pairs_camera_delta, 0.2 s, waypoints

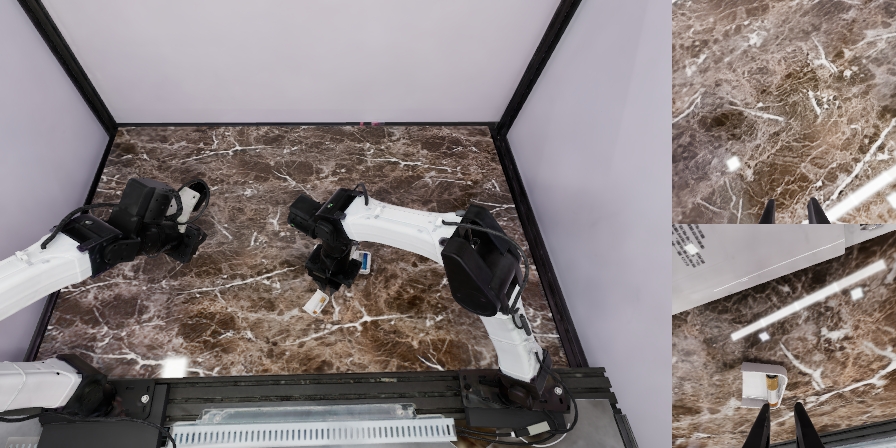R -15 139 840, -12 69 72, 90 39 -22, 14. L -284 24 803, 25 0 97, 88 42 -23, 21. Camera 838, 2 -52 -85

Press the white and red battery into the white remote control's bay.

R: position x=-14 y=+9 z=-1 rotation rx=-1.3 ry=+0.3 rz=+2.0 grip=+1 | L: position x=+0 y=+0 z=+0 rotation rx=+0.1 ry=+0.0 rz=+0.0 grip=-1
